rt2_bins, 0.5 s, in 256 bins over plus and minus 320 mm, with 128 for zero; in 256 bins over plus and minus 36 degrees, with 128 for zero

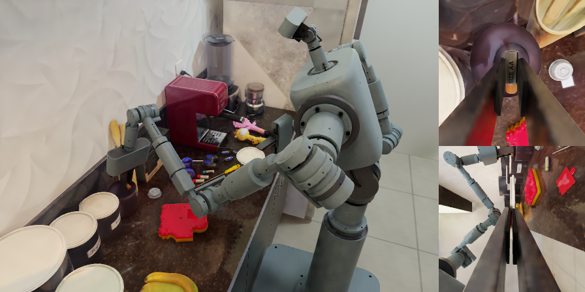R 241 -123 160, 42 90 -8, -3 -7 -100, 2. L 651 231 126, 26 0 -96, -33 -94 -9, 13. Camera -27 995 948, 31 -77 -56, -93 -37 0

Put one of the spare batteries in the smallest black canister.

0 128 128 128 128 128 128 255 132 127 117 128 128 128 255
